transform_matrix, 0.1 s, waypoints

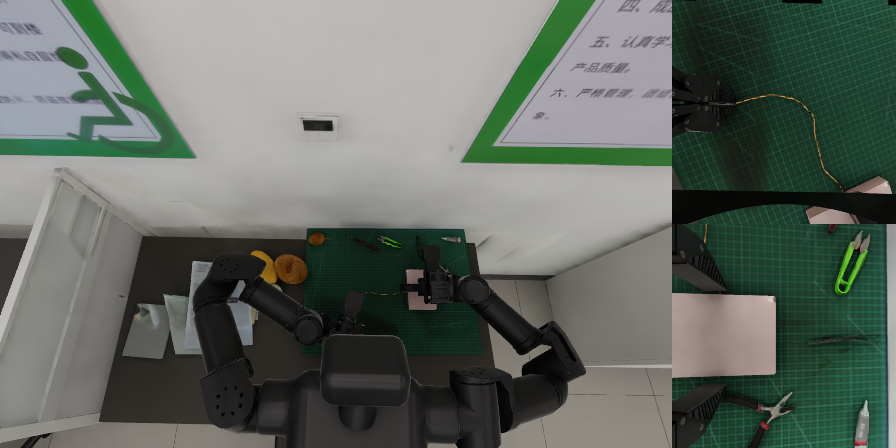R 340 -256 8, 17 -1 -99, 0 -100 1, 108. L 213 -10 21, 20 -9 -97, -36 -93 1, 0. Camera 71 45 1221, 39 0 -92, 2 -100 1
right matrix: 0.986 -0.002 0.169 0.340 -0.001 -1.000 -0.007 -0.256 0.169 0.007 -0.986 0.008; gripper: 0.108
left matrix: 0.912 -0.355 0.204 0.213 -0.344 -0.935 -0.090 -0.010 0.223 0.012 -0.975 0.021; gripper: 0.000

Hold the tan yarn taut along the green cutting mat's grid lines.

right matrix: 0.985 -0.001 0.172 0.339 0.000 -1.000 -0.007 -0.254 0.172 0.007 -0.985 0.009
left matrix: 0.913 -0.353 0.202 0.212 -0.344 -0.935 -0.081 -0.008 0.218 0.005 -0.976 0.019
